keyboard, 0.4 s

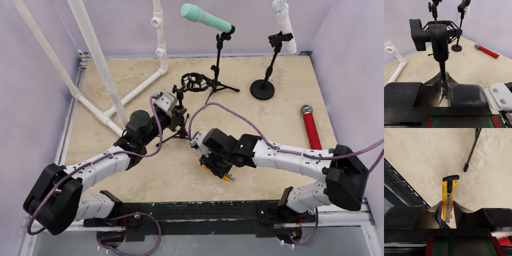R 87 888 324, -34 92 21, 54 1 84, 31. L -34 754 492, 66 6 75, 75 -3 -66, 9. Camera 964, 0 88 48, 100 0 0

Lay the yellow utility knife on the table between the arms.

R> a16 f35 s10 e1 x31 L> x9
